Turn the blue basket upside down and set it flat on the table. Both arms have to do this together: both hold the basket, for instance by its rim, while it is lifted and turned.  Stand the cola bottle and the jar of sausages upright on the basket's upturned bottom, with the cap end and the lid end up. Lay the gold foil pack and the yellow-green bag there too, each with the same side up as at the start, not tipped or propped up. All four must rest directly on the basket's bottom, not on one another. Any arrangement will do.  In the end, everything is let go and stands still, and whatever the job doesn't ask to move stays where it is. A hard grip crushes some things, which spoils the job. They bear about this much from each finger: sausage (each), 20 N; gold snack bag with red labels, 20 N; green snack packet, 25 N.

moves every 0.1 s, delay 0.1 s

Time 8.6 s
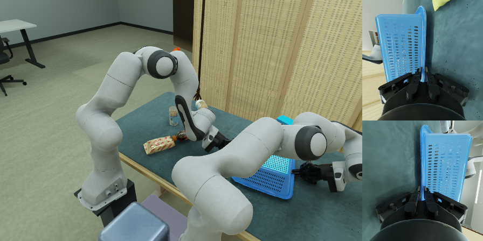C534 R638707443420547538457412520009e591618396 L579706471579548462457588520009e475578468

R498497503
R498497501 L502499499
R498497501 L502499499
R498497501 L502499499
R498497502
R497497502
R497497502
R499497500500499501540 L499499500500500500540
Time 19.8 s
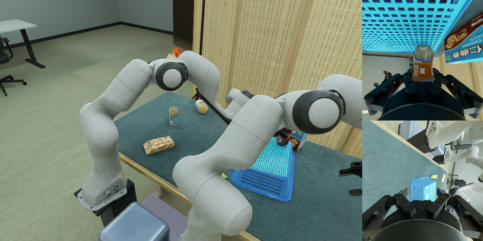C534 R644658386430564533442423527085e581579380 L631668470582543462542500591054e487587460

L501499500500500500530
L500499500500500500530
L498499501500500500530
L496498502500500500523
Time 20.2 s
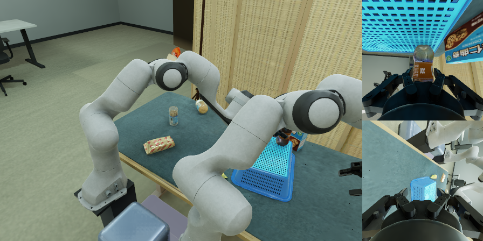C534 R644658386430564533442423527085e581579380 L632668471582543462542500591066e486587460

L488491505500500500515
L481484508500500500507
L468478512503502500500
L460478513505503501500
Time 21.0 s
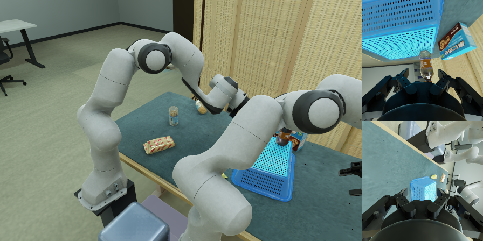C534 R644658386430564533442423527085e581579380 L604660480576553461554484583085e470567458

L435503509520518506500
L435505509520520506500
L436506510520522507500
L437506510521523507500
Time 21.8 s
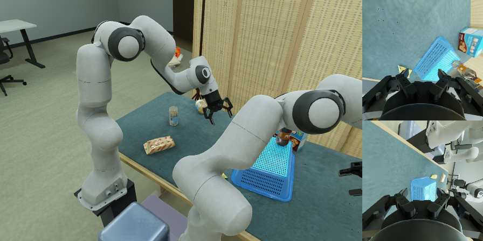C534 R644658386430564533442423527085e581579380 L552665489538586465592464513085e447552448

L438508509513529509500
L438509509512529509500
L437510510509529509500
L437511510508528509500
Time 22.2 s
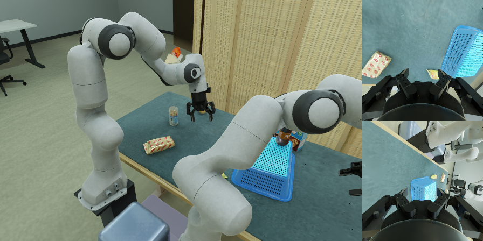C534 R644658386430564533442423527085e581579380 L526669493513595472591477464085e440549444

L437513509506527509500
L437515510505527509500
L437519508503525509500
L438521509502523509500
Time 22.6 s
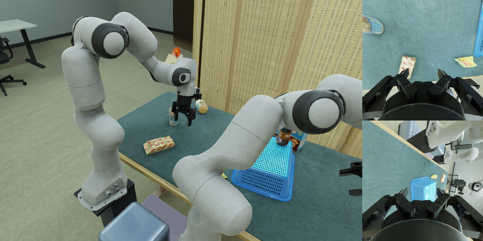C534 R644658386430564533442423527085e581579380 L501675497489597479569492428085e435548441

L448526507501518507500
L459529506501514506500
L476527502501510504500
L486523501501506503500
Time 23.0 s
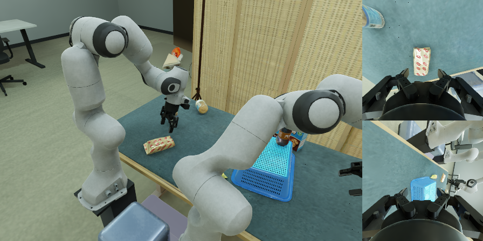C534 R644658386430564533442423527085e581579380 L481686500475595485549499413085e434548443

L495510501
L497502501
L499498501
hold
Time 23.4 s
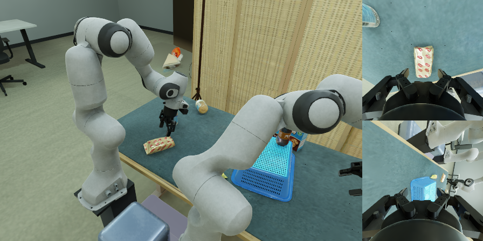C534 R644658386430564533442423527085e581579380 L479690500473595486545500411085e437548445

hold
hold
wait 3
L496511498
L492521495
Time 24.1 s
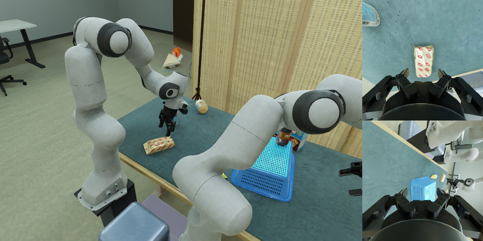C534 R644658386430564533442423527085e581579380 L478690500472595486546500411085e437549446

L489534494
L490538496
L492531498
L494524498
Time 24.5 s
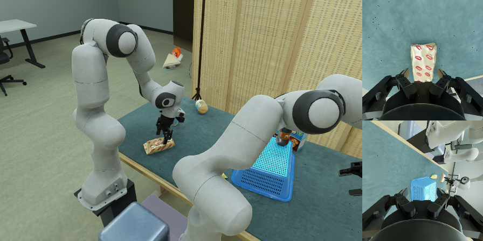C534 R644658386430564533442423527085e581579380 L474703497472595486546500411085e441551451

L497512499
L499508500
L500503501
L500502501
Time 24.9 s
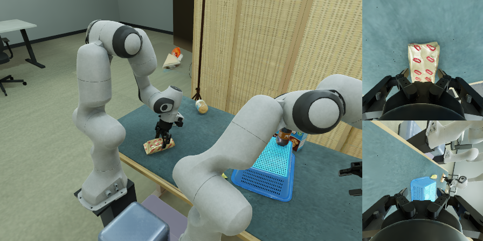C534 R644658386430564533442423527085e581579380 L473708497472595486545500411085e444553455

hold
hold
hold
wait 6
L500500500499500500476
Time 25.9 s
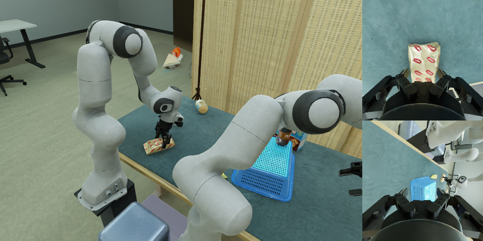C534 R644658386430564533442423527085e581579380 L472708497472595486546500411085e444553455

L500499500499500500476
L500499500499500500480
L501499500500500500488
L500492499
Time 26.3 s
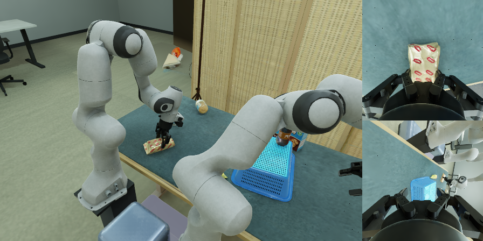C534 R644658386430564533442423527085e581579380 L473708497472595486545500411063e443553455

L500485499
L506467496499505498500
L513455494499509497500
L519459491499510497500
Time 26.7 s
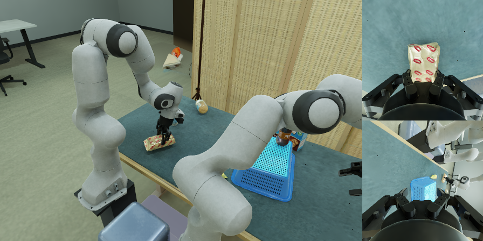C534 R644658386430564533442423527085e581579380 L475700497473596487541499409061e440550449

L520471490499511497500
L513490494498507498500
L503497499
L497499501
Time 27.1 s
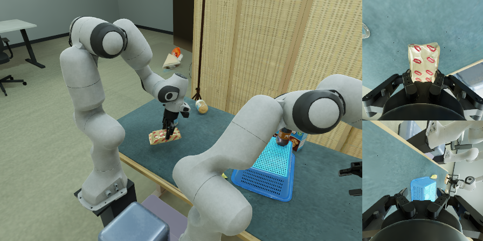C534 R644658386430564533442423527085e581579380 L481690494475596489530497405061e434547441

hold
hold
hold
L512494495500506498500
L524488491500512497500
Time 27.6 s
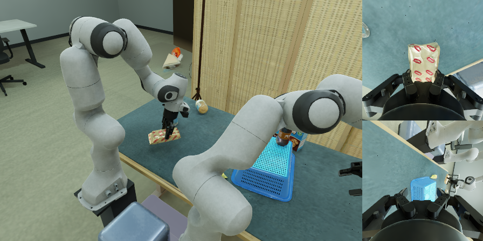C534 R644658386430564533442423527085e581579380 L481689494475596489528496404061e434547440

L541482484499520495500
L548480482498526494500
L555482481499530493500
L556484480500533493500
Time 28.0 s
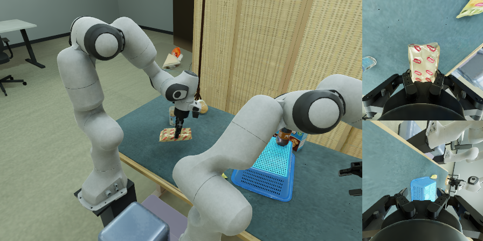C534 R644658386430564533442423527085e581579380 L499682487481598495494494400061e434547437

L556487480500535494500
L555490481501536495500
L555492483502536496500
L555493482503535496500
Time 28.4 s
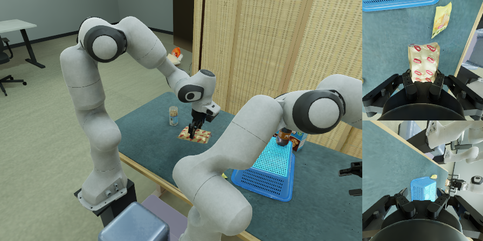C534 R644658386430564533442423527085e581579380 L523676478490599505442498419061e439548436

L555493483504535497500
L555493484505536498500
L557494482506536499500
L559494482506535500500
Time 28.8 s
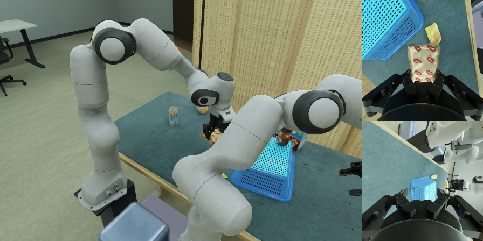C534 R644658386430564533442423527085e581579380 L547673469499599514408504462061e448550438

L561495481507534501500
L561496481508533501500
L562499480508529502500
L562501481507526502500
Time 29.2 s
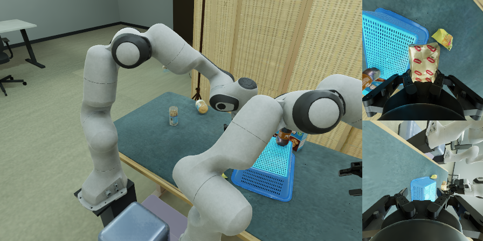C534 R644658386430564533442423527085e581579380 L572671460508597523401505513061e461557442

L555508485506521502500
L546514488505516502500
L523521494503508501500
L509522500502502500500
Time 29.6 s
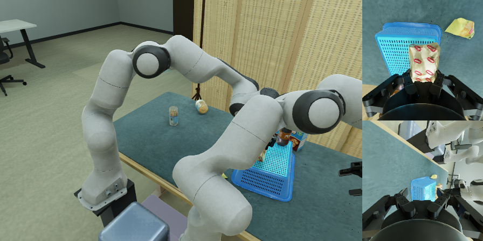C534 R644658386430564533442423527085e581579380 L592676452512596527409500541061e475567444

L499515504
L501509502
L502502500
L502501501
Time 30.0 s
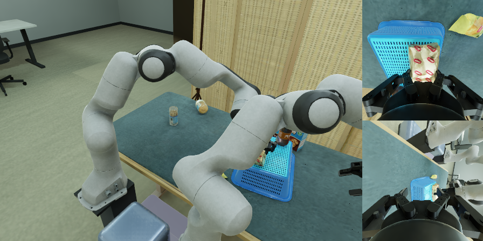C534 R644658386430564533442423527085e581579380 L593681453512595528409500542061e478570444

L502500501
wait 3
L501501501500500500517
L500500500500500500517
L500496499500500500514
